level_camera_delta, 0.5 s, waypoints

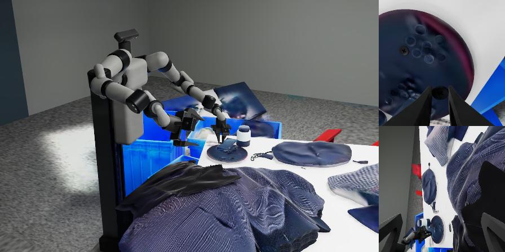R 33 495 1293, 85 41 34, -22 85 -48, 89. L 173 818 1989, 1 100 0, -98 1 -18, 18. Camera 927, 0 34 94, 100 0 0

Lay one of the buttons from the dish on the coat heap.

R500500500 L458388355500547490498
